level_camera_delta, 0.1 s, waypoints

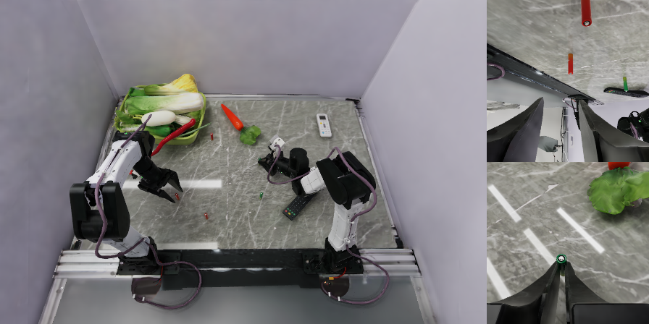R 93 911 568, -75 25 61, 63 1 78, 9. L -213 832 380, 33 93 -17, 47 0 88, 40. Camera 953, 2 85 52, 100 -2 0

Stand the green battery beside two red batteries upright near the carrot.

R498491509508499506491 L500500500500502501501
